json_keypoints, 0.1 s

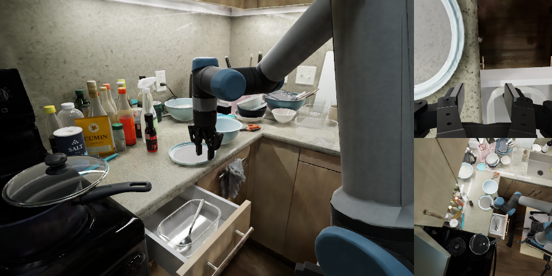R 540 -92 74, 1 0 -100, -100 4 -1, 42. Camera 103 429 420, 58 -71 -39, -77 -63 0
{"arm": {"points": [538.5, -92.2, 193.9, 570.4, -93.7, 74.2, 508.7, -91.2, 73.7]}}

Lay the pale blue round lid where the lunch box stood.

{"arm": {"points": [576.1, -155.6, 200.0, 606.9, -157.1, 80.0, 545.0, -154.1, 80.0]}}
